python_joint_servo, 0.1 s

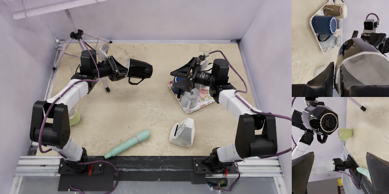R joints 5 84 49 13 -56 63, 341 -118 216, 45 87 -22, 1 -25 -97, 86. L joints -10 92 60 6 47 -61, 380 88 210, 46 -83 -31, 1 -34 94, 7. Camera -152 18 966, 47 -1 -88, 0 -100 0
right.servo_j([0.084, 1.466, 0.849, 0.218, -0.977, 1.096])
right.gripper.move(0.086)
left.servo_j([-0.170, 1.608, 1.040, 0.110, 0.823, -1.065])
left.gripper.move(0.007)

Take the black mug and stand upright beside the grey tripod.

right.servo_j([0.058, 1.427, 0.929, -0.144, -0.872, 0.811])
left.servo_j([-0.062, 1.586, 1.166, -0.353, 0.886, -0.734])
left.gripper.move(0.000)
